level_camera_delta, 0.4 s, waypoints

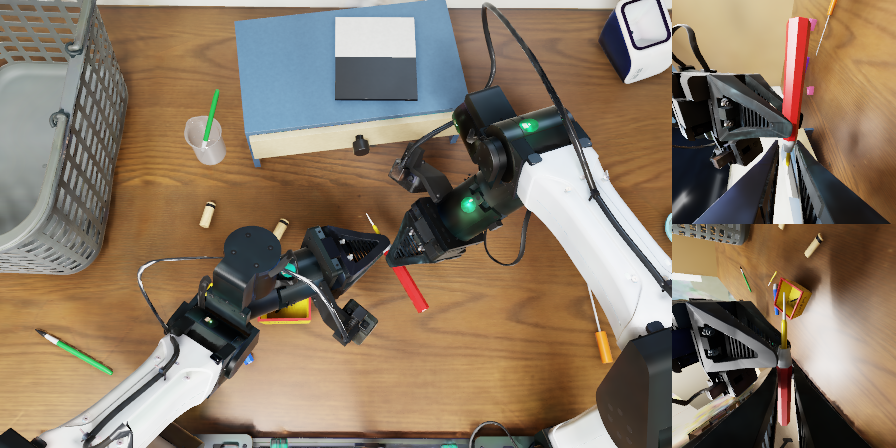R 78 704 206, -65 70 -29, 60 71 36, 14. L 51 704 222, 88 25 41, -20 97 -16, 17. Camera 898, 0 94 33, 100 0 0

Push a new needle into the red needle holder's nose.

R502501499499500498486 L493504515502492504501
